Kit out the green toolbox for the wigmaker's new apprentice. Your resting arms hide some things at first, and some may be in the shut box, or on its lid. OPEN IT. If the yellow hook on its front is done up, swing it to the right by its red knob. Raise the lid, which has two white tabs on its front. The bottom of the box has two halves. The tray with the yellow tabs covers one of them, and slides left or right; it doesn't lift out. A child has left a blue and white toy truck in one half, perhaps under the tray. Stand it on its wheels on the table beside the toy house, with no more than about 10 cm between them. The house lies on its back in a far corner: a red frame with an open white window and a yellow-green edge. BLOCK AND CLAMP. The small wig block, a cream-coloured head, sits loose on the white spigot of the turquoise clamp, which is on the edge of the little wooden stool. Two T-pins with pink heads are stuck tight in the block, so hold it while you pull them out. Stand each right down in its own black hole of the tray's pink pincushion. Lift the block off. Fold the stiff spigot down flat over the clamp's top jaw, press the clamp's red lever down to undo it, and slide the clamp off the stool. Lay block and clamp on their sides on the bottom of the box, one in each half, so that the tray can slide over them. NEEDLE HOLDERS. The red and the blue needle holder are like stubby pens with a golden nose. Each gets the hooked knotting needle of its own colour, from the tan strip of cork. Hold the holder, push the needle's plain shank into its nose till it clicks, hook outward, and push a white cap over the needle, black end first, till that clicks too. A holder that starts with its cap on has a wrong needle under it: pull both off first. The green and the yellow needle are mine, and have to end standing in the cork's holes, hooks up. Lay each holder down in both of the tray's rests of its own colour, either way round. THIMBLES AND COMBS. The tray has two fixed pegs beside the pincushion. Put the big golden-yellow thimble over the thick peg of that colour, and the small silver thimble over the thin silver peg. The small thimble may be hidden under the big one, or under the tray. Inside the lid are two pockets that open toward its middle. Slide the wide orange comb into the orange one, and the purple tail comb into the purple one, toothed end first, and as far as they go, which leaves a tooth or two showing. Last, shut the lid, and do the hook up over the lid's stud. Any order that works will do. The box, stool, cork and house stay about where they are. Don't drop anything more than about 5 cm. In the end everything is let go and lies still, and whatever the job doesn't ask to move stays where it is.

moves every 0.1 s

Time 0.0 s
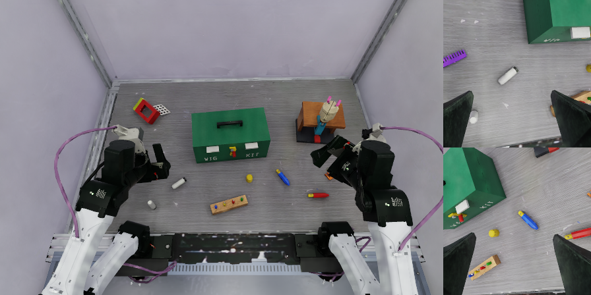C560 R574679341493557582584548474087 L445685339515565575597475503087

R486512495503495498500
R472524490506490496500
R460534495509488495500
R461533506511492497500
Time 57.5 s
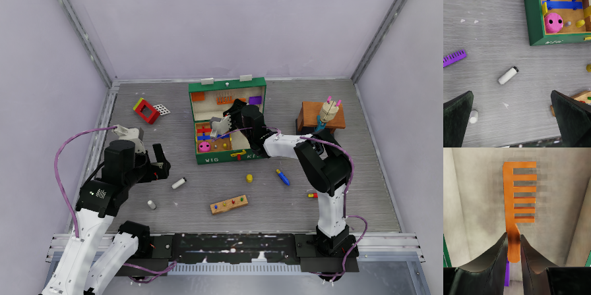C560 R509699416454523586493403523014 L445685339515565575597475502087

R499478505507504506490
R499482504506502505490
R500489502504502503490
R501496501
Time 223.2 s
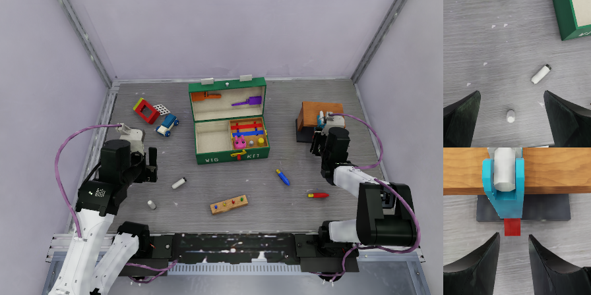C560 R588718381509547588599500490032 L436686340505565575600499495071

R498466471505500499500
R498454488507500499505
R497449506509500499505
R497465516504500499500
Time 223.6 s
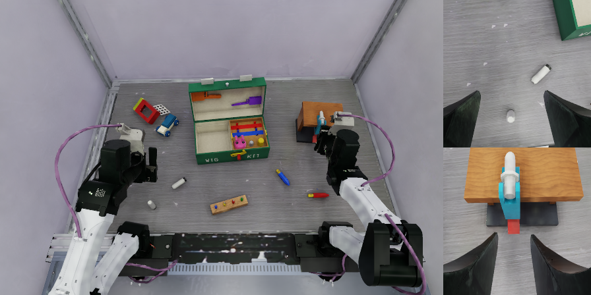C560 R588702378509536593599501490037 L436686340505565575600499495071

R497477517502500499500
R498490510
R499497505
R499499504
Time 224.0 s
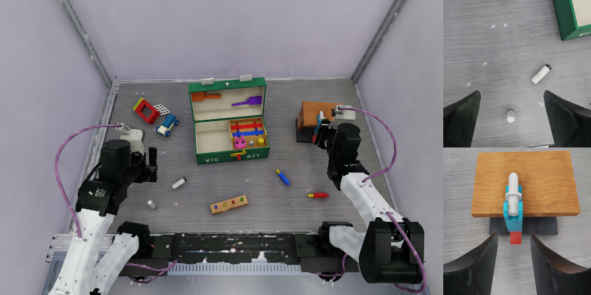C560 R588699381509535593599501490037 L436686340505565575600499495071

R499498505
R499497505
R499497505
R499497505
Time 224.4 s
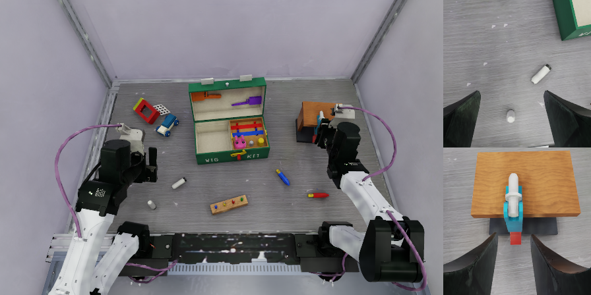C560 R588699381509536593599501490037 L436686340505565575600499495071

R499498503
hold
hold
hold
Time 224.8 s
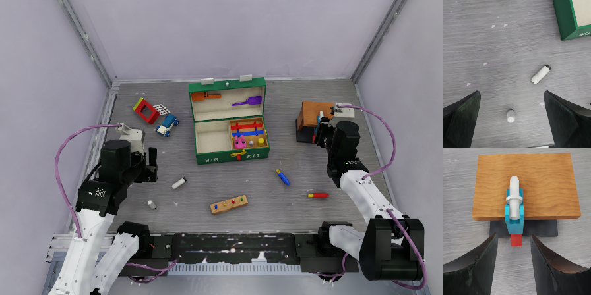C560 R587698382510535593599500489037 L436686340505565575600499495071

R500503506
R501505512
R501506517
R502503519
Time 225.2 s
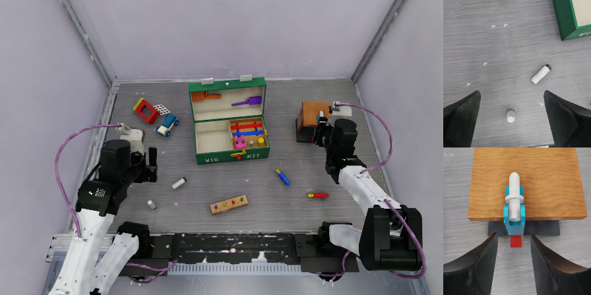C560 R587702384510539591599500489037 L436686340505565575600499495071

R502497518504499500500
R502493516505499500500
R502491513505499500500
R502492511505499499500
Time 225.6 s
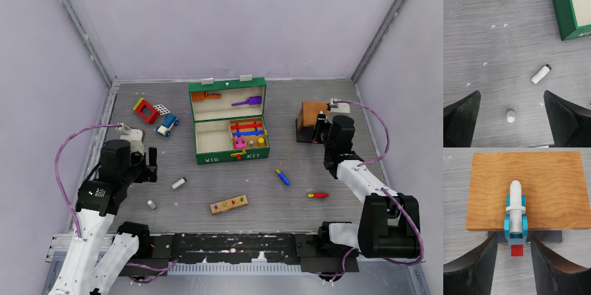C560 R587703388510539592599500489037 L436686340505565575600499495071

R502493508504499499500
R502494507504499499500
R502493505504499500500
R501493505504499500500
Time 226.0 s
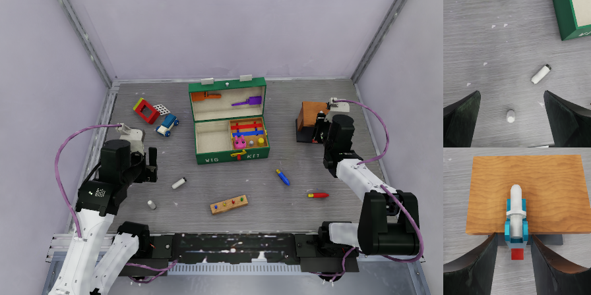C560 R587703389510539592599500489037 L436686340505565575600499495071

R501493504503499500500
R501493504503499500500
R501494503
R502496502
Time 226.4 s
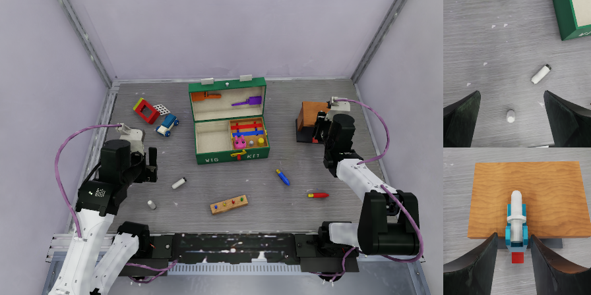C560 R588702390510536593599500490037 L436686340505565575600499495071

R501499501
hold
hold
hold
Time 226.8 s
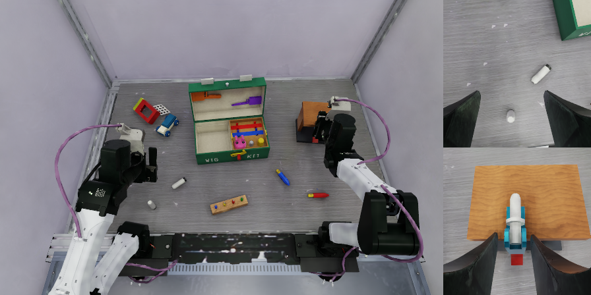C560 R588701390509536593599500490037 L436686340505565575600499495071

hold
hold
R500501499500500500463
R500501499500500500463
R500501499500500500476
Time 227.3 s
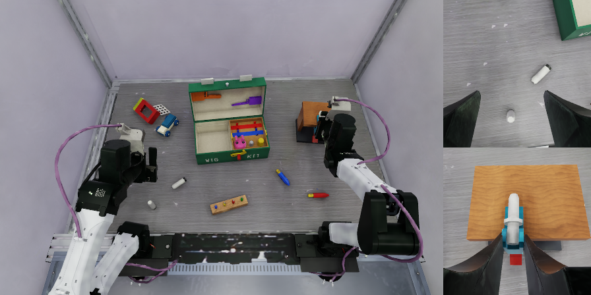C560 R588701390509536593599500490022 L436686340505565575600499495071

R500501499500500500478
R500501499500500500478
R500501499500500500478
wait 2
R499501491
R498500483
R497501469
R496501457
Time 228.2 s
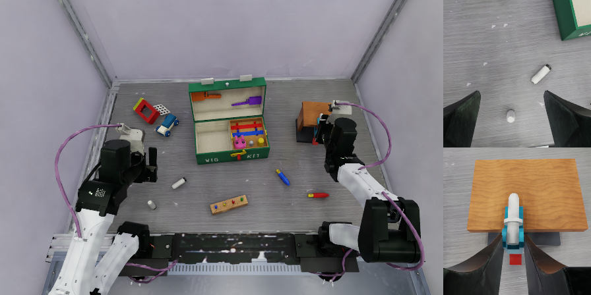C560 R588701385509535593599500490022 L436686340505565575600499495071

R489497461499499503490
R480493471500498507490
R468488487501497512490 L521494515501512499500
R460488494501497517490 L542487529502525498500
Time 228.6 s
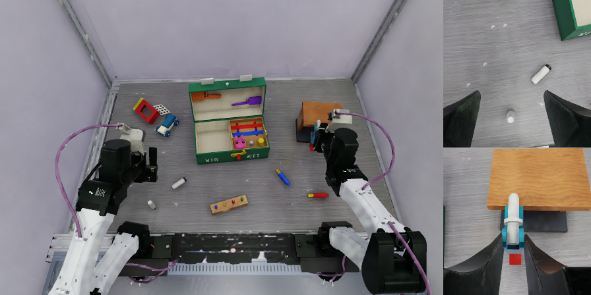C560 R581698378503533594600505495022 L437687341507566575600499492071

R453485496501497523490 L563481539503538497500
R448476496503497527490 L577473543506545495500
R442465492505496532490 L584469535510549492500
R437457487506496536490 L588467526513552491500
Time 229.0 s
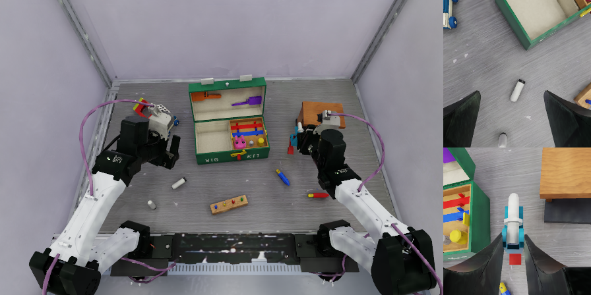C560 R564697375488534593596526503022 L456685353536568564589496455071

R435456475503495541490 L588469511515554489489
R435459465500494544490 L587470501516555488489
R436469462496493546490 L585478496516553487492
R435480463493492547490 L583483495515551486500
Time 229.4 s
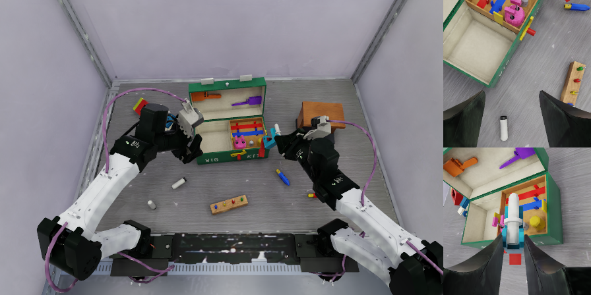C560 R541687365465523591579560515022 L478683356568559544557495418060

R443500484491495538490 L579492507514544487500
R451511504492498529490 L574499519513537487500
R464506522496502521490 L559501527511526489500
R472503528500504516490 L547500528510517490500
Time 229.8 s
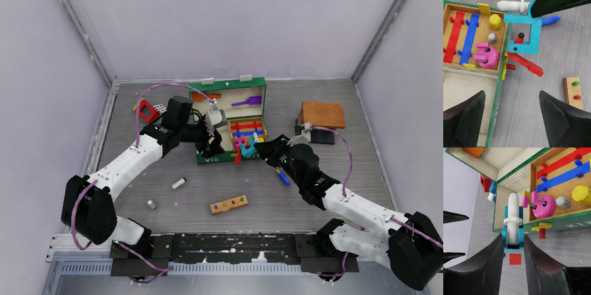C560 R526696364455527585564576509022 L496690363582552523529496404060

R481491520503503513490 L532492520508511492500
R486475516508503513490 L525485513508509492500
R491472511508503511490 L518482505506507494500
R493474508507502509490 L514484500504506495500
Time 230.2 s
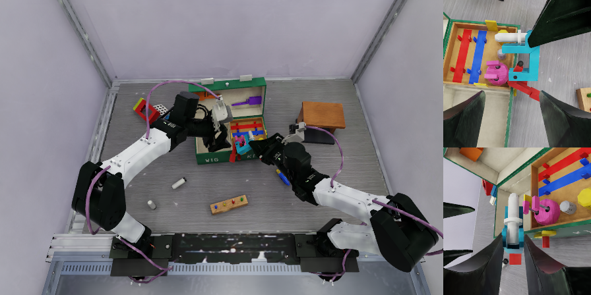C560 R523698367455524586560579510022 L501690368585547522525500403060

R495478506505502507490 L511488496502505496500
R495480504504502507490 L510490495501505497500
R496481504503502506490 L510491495501505497500
R496482504503502506490 L510491495501505497500
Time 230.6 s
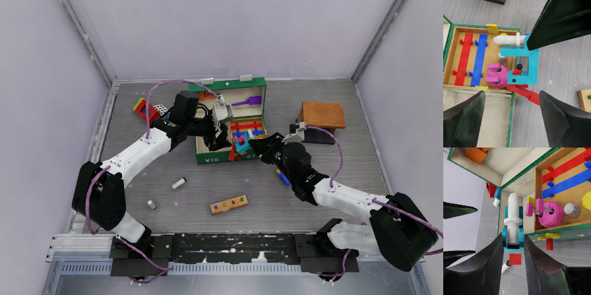C560 R523696367455522586559580510022 L502689368586546522524501403060

R496483504503502505490 L508492495501505497500
R498486503503501504490 L505495497500503498500
R499492502502501502490 L502498499
R500497501
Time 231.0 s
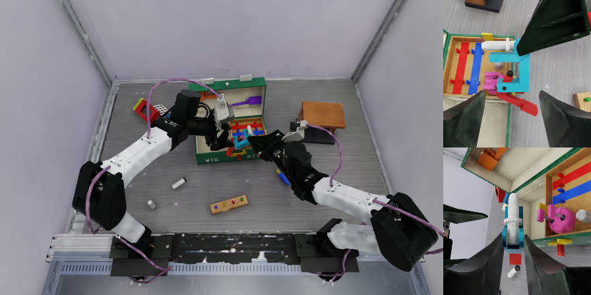C560 R522692368455518588556582512022 L504687367588544519521501402060

hold
hold
hold
L507509501500501501500
L515518503500502501500
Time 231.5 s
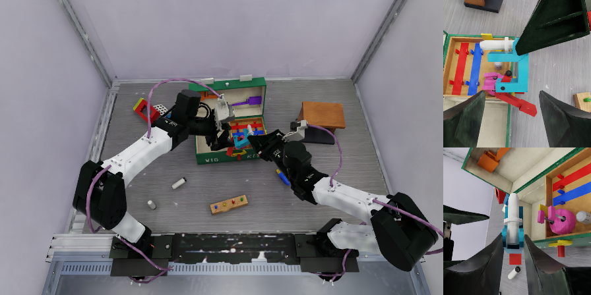C560 R522692369455518588556582512022 L505688367588544518520501402060

L517523504
L515522505
L509515505
L505511505
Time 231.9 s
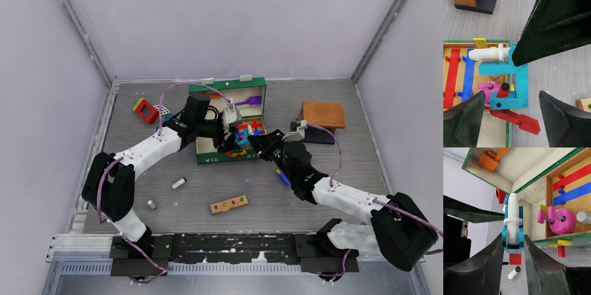C560 R522692369455518588556582512022 L510693368589544515516501401060

L503511504
L500514503499497502500
L498516501498497503500
L497515501498496503500
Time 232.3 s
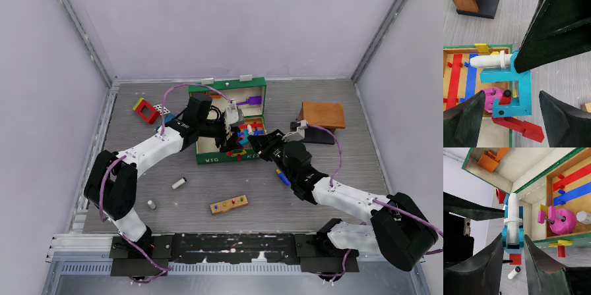C560 R522692369455518588556582512022 L512693369589543515515503401060

L497513501498496503500
L496513500498496503500
L495513500498496503500
L495513500498496503500
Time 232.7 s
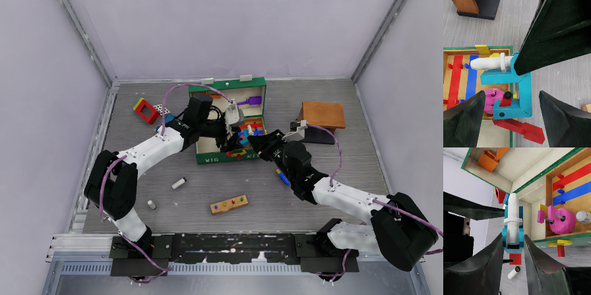C560 R522692369455518588556582512022 L512693369589542515515503401060

L495514500498496503500
L495513499497497503500
L496510499497498502500
L498504500
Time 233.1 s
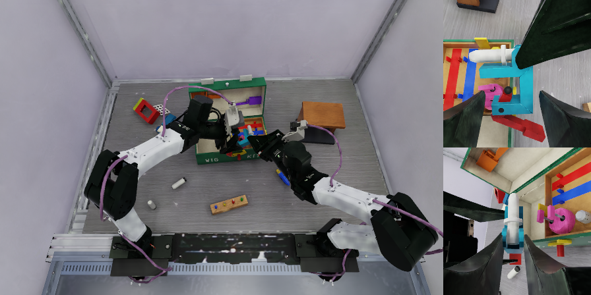C560 R522692369455518588556582511022 L511696369588544517518502402060

L498503500
L499502499
L499502499
L499502499
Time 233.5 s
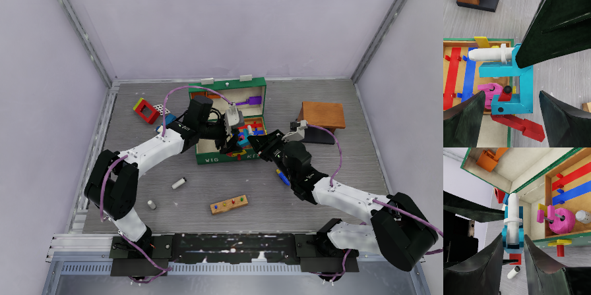C560 R522692369455518588556582511022 L511696369588545517518502402060

hold
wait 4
L500500499500500500460
L500500499500500500460
L500500499500500500460
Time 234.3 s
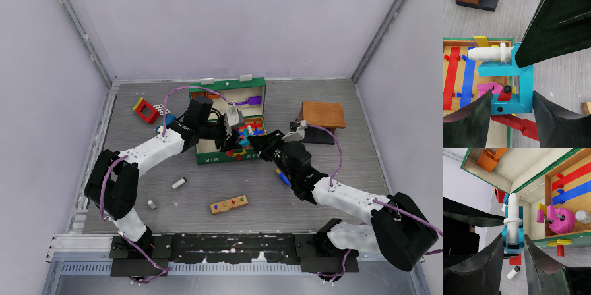C560 R522692369455518588556582511022 L511696369588545517518502402044

L500500500500500500460
L500500500500500500460
L500500500500500500460
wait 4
R500500500500500500514
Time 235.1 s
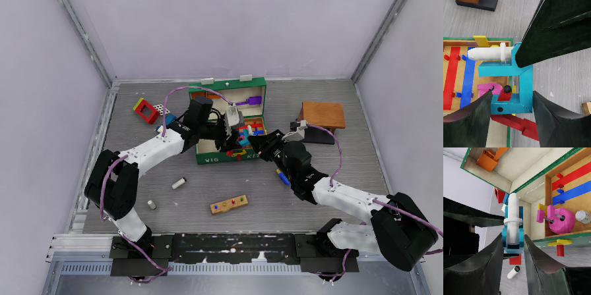C560 R522692369455518588556582511022 L511696369588545517518501402044

R500500500500500500514
R500500500500500500513
R501502499 L500497501
R501504499 L501496502
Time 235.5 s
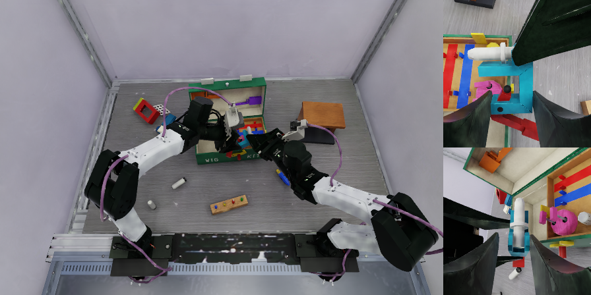C560 R522691369455517588555582512035 L511697368587546516518500402044

R501504499 L501496502
R501504499 L501496501
R506502489 L501496502
R511500480 L501496502
R517498469 L501496502
R519498463 L501497502
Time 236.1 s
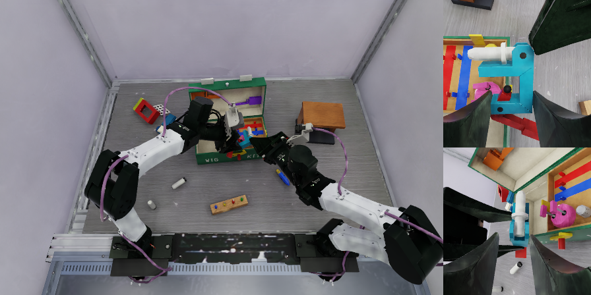C560 R524687363454514588554583515035 L511697368588545515517500401044

R517501470 L499486506501498502490
R516513480494501496500 L497474509501498503490
R517526487490503493500 L492466515500496507490
R517530488489503491500 L488462521500496510490
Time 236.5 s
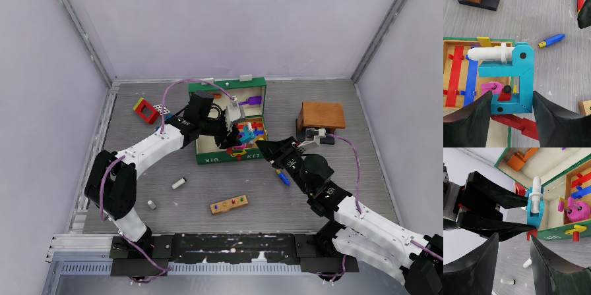C560 R528680356452508588550584520035 L511690370586548518520501402044

R523527484489503489500 L479473524498494515490
R528519481491503489500 L471487525495493520490
R535516482491504483500 L460512524491492526490
R538515485491505477500 L453530523489492530490
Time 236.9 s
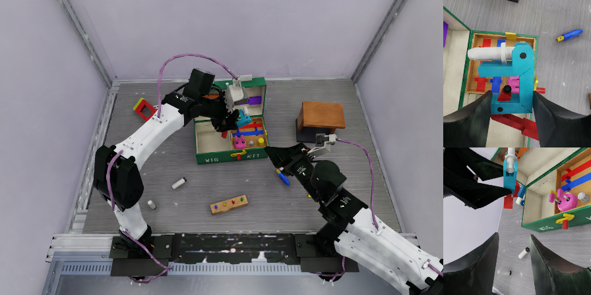C560 R535677350454510588554582518035 L506683380576560523526503404044

R543515496490505466500 L447553519488494531490
R545521504488505457500 L444569515488496532490
R550532508484503449500 L451566508490498527490
R552540506481501445500 L460554506493500521490
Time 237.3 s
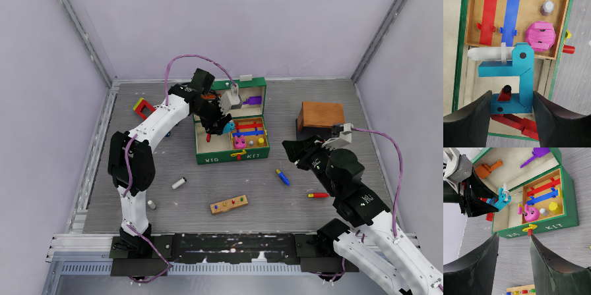C560 R549672352468525592578562510035 L493702385555582517531499405044

R555547495478497445500 L474531504497501513490
R558548484477494448500 L482517503499501508490
R555544472476492454500 L487509500499501505490
R551540466477490460500 L490507498498501504490
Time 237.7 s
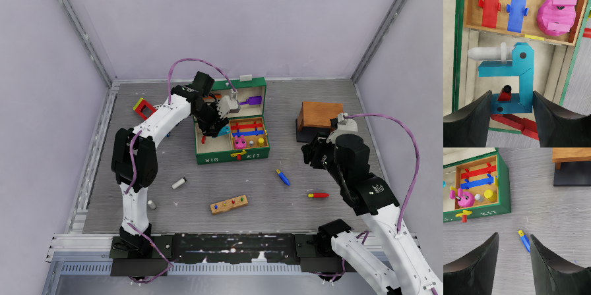C560 R566679350485548586597523504035 L489707387548586517531502405044

R537534469479491469500 L492506497498501503490
R527530474482492477500 L492505497498501502490
R516522481486494486500 L493504497
R509516487490497491500 L493504497
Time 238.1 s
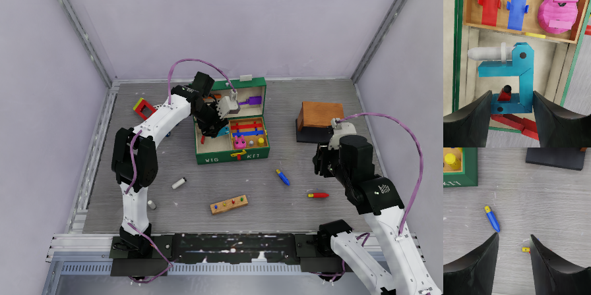C560 R573685344492561579600503508035 L488707387548586517530502405044

R506511492493499495500 L494504497
R504509494494499497500 L496504497
R503508495494500498500 L498503497
R503508495494500498500 L499503497
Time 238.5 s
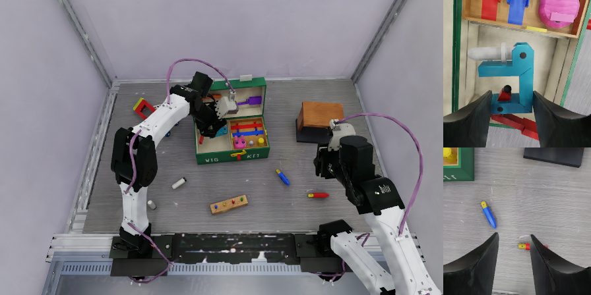C560 R574685343492562578600501510035 L487708387547587516530501405044

R503508496495500498500 L500503498
R502507498496501499500 L500502498
R502505499
R501503500
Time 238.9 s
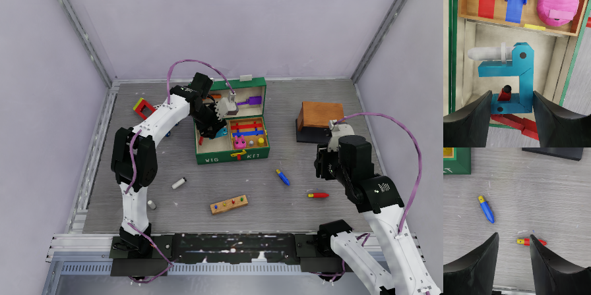C560 R574687342493565575600500510035 L487708386546587515530501405044

hold
hold
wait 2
L500512500499500501490
L500525500498500503490
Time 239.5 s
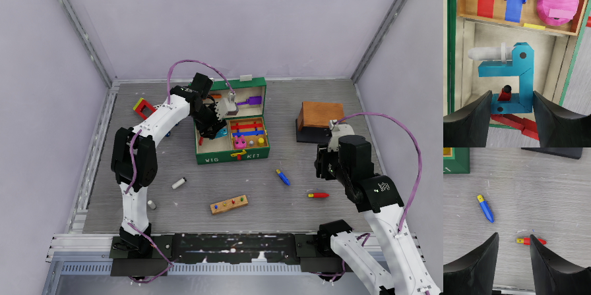C560 R575687342493566575600500509035 L486710386546588514530500405044

L500537501499500503490
L501543503
L502541506
L504535510504500500490
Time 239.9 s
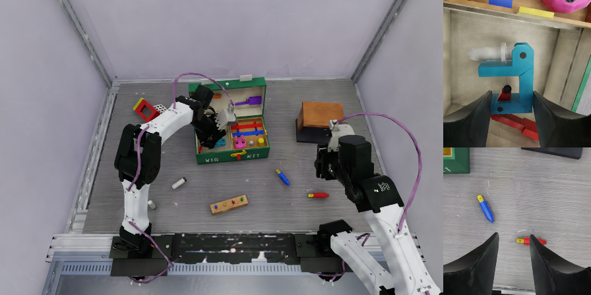C560 R575687342493566575600500509035 L485723383543590509530495405044

L506526513506500499490
L506520512506500499490
L505514510505500499490
L504509509505500499490
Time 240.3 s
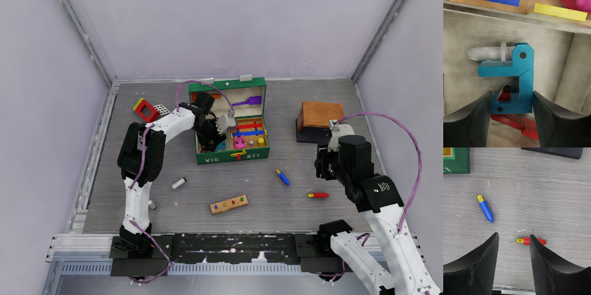C560 R575687342493566575600500509035 L486730384544589511530497405044

L504507509504500500490
L503506507504500500490
L502504506503500500490
L502503505503500500490
